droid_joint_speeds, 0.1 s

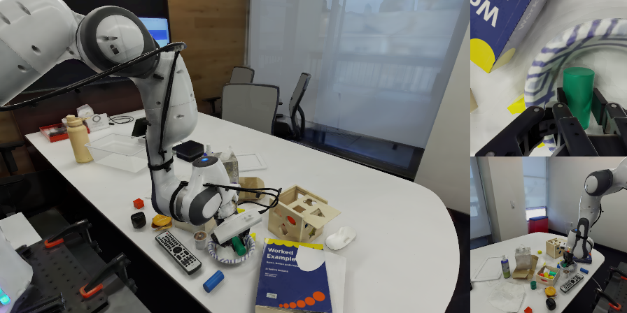R joints -14 58 -8 -118 -23 192 -59, 543 -188 23, 24 -13 -96, -86 43 -28, 30. Camera 34 -595 659, 70 57 -43, 63 -78 -1

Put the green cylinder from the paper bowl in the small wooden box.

[0.00, 0.00, 0.00, 0.00, 0.00, 0.00, 0.00, 1.00]
